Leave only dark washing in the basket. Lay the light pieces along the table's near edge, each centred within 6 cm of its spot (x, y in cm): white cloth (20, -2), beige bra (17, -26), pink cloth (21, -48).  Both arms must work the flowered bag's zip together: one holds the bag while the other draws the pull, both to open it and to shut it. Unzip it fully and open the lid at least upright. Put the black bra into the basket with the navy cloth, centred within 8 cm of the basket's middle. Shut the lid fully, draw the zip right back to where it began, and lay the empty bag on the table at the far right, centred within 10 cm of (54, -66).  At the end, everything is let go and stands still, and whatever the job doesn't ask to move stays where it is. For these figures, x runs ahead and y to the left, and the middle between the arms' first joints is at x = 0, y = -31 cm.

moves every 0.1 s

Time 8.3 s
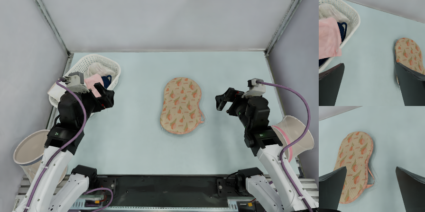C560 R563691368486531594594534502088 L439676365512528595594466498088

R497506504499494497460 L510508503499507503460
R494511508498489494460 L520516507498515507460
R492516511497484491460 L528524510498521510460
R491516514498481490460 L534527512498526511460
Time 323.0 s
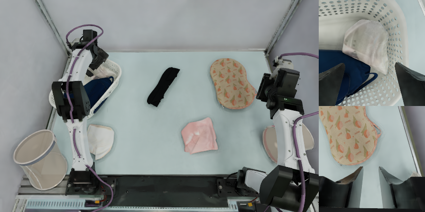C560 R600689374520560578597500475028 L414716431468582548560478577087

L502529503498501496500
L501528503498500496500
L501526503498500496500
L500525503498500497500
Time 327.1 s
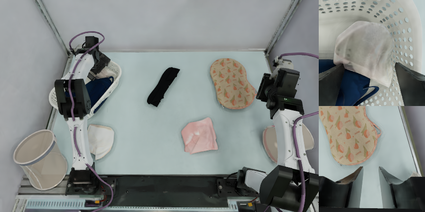C560 R600689374520560578597500475028 L414727434472583548560476577087

L496527502
L496527501
L495527501
L495528500497500500500
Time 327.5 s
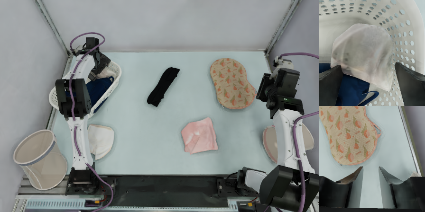C560 R600689374520560578597500475028 L414729436472583549559475576087

L495527499496500500500
L496525498496500500500
L497523497496500500500
L498521497496500500500
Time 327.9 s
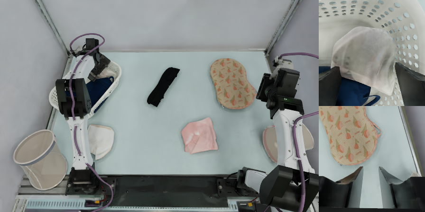C560 R600689374520560578597500475028 L413731436472583549559475577087

L498521497496501500500
L498521497496501500500
L499520497496501500500
L501515497497501500500
L502510496
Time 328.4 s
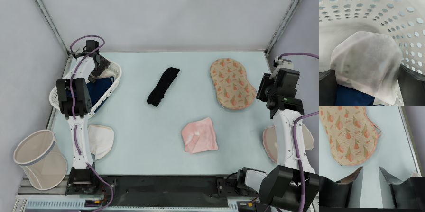C560 R600689374520560578597500475028 L412735436471583547559477577087

L503505496
L502499498
L500500500
hold
L501499500
L502498500
L502497499
L502496499
L502495499
L502494499
L502493499
L502492499
L502492499
L502493499500500500460
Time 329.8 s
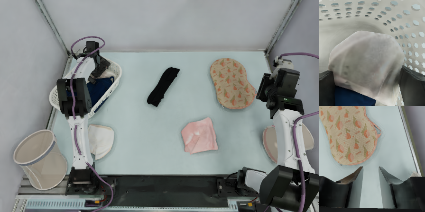C560 R600689374520560578597500475028 L412736436471584547559477577084

L502493498500500500460
L501492499500500500460
L500492500501500500460
L500492500501500500460
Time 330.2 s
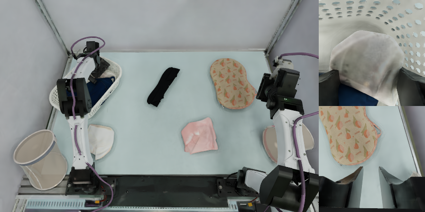C560 R600689374520560578597500475028 L412736435471584546559478577077

L501492500501500500460
L501492500
L500492500
L499492500
L500493500
L500493500
L500493500
L500493500
L500493500
L500493501
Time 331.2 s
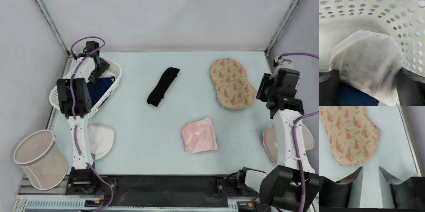C560 R600689374520560578597500475028 L412736434471585545559479578077

L500493503
L500494504
L500494504
L499494504
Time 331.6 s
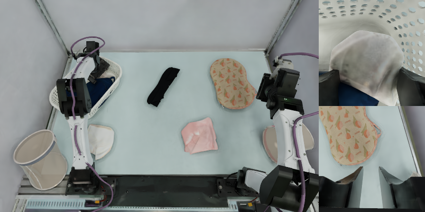C560 R600689374520560578597500475028 L412736434471585545559479578077

L500495504
L500497504
L500500503
L499501503
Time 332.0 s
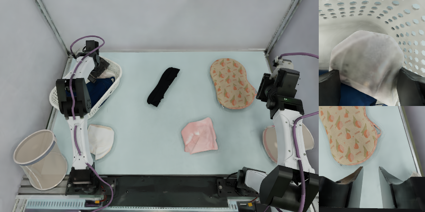C560 R600689374520560578597500475028 L412734434471584546559478578077

L499501503
L500501503
L500502502
L500502501
L500502501
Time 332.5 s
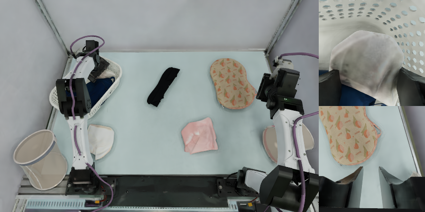C560 R600689374520560578597500475028 L412734435471584547559477577077

hold
L500502500
L500502500
L500502500
L500499499
L500495499
L500491498
L500488498
L500484497
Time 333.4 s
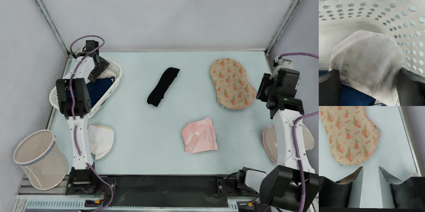C560 R600689374520560578597500475028 L412734435471584546559478577076

L500480497
L500481498
L501483499
L500484499
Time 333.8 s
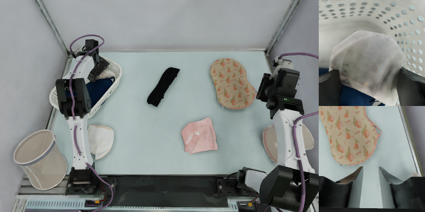C560 R600689374520560578597500475028 L412733434471584546559478578076

L500484500
L500485500
L500485500
L500486500
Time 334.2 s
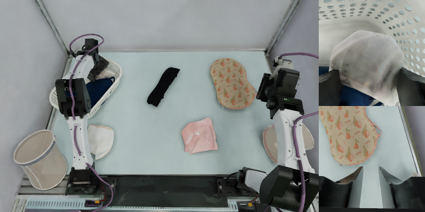C560 R600689374520560578597500475028 L412731434471584546559478578076

L499490500
L500495500
hold
L500505499
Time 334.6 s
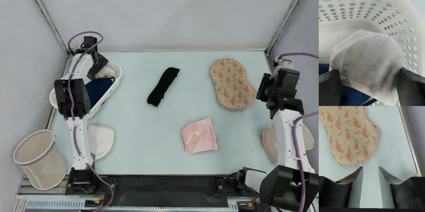C560 R600689374520560578597500475028 L412728435471583547559477577076

L500505499
L500505500
L500505500
L500505500
L500504500
L500504500
L500504500
L500504500
L500504500
L500504500
L500504500
L500504500
L500504500
L500504500
L500486497
L501469493
L501452490
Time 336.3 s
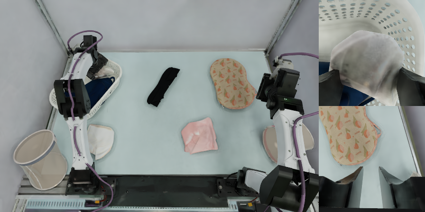C560 R600689374520560578597500475028 L412725434471584547559477577076

L501440487
L507435477499505500490
L513434467498509500490
L523446457497516500490
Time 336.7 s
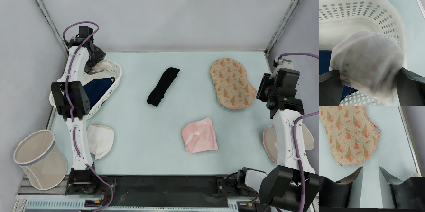C560 R600689374520560578597500475028 L412713432472584547560477577076

L530456455497521501490
L529471461497521501490
L531484462496523501490
L531492463496524501490
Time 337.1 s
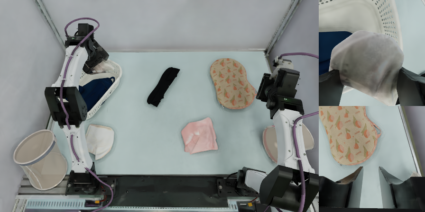C560 R600689374520560578597500475028 L421702420482585549574479564076

L525498468496520501490
L527491470499522500490
L529485471501524500490
L525486474501521500490
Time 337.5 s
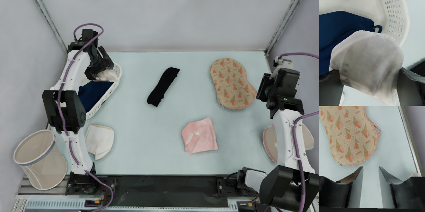C560 R600689374520560578597500475028 L428703410491588547585483550076

L528485471501522500490
L530487469501524500490
L525492470500521500490
L528492468499522500490
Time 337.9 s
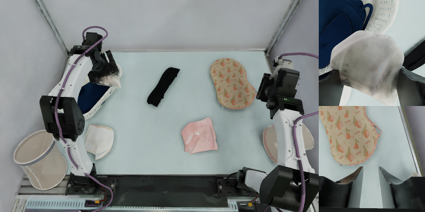C560 R600689374520560578597500475028 L436700402500588547593483533076

L529490467499523500490
L525493470499520500490
L527495464498522500490
L528496461497524500490
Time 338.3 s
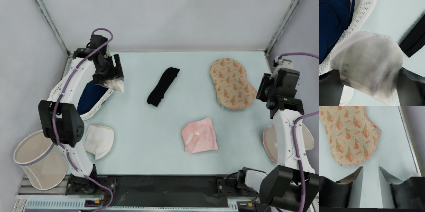C560 R600689374520560578597500475028 L443698396508588546597483515076

L523498464497521500490
L526499461496522500490
L527501459496523500490
L523503463496520500490
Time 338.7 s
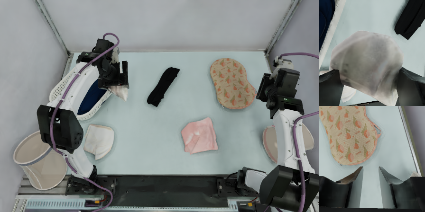C560 R600689374520560578597500475028 L450697388515589542599484499076

L525505460496522499490
L526507459496523499490
L522507462496520500490
L525509460496521499490
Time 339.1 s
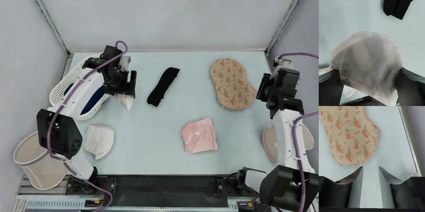C560 R600689374520560578597500475028 L458699378523591535596484478076

L526511460496522499490
L522512461496520499490
L525513461497521499490
L526513461497522499490
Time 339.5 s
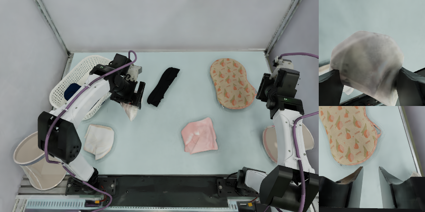C560 R600689374520560578597500475028 L465703368528592526591484461076

L523513464498521498490
L525513464498522498490
L525514464498522497490
L524513466498520498490
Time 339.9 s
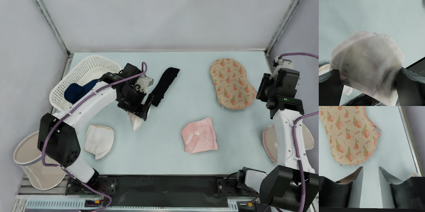C560 R600689374520560578597500475028 L472707359531593519583483447076

L526514464497521497490
L526515463497521498490
L523514465497520498490
L523517463497520498490
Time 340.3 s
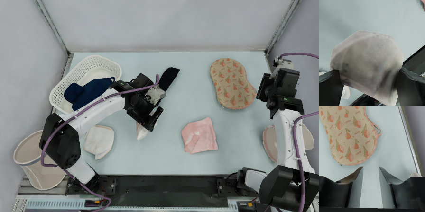C560 R600689374520560578597500475028 L481712348534594510569482430076

L523520463496520498490
L520521466496519498490
L517529470496516498490
L513535476496513498490
